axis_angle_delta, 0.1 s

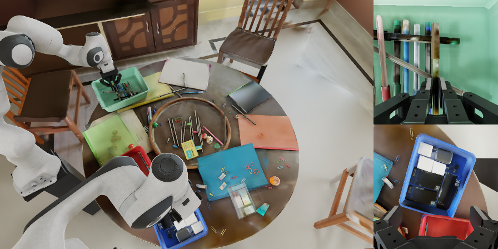R 332 -305 317, 0 0 -100, -100 -2 0, 85. L 529 484 54, -8 -23 -97, -97 24 2, 9. Camera 242 -466 1122, 35 38 -86, 74 -67 0

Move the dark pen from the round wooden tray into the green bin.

left position: -0.2 -0.6 0.1; rotation: -0.37 -0.88 -0.30 1.6; gripper: 0.0
